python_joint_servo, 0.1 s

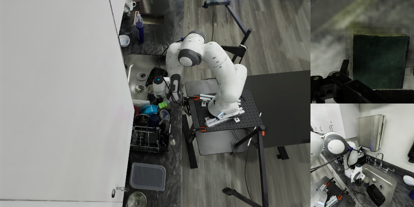R joints -32 46 3 -135 -29 176 43, 396 -157 17, -6 5 -100, 71 70 -1, 88. Camera 524 559 1489, -5 -44 -89, -99 12 0
arm.servo_j([-0.553, 0.806, 0.058, -2.349, -0.501, 3.073, 0.758])
arm.gripper.move(0.088)

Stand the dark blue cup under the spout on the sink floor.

arm.servo_j([-0.559, 0.794, 0.064, -2.357, -0.500, 3.066, 0.757])
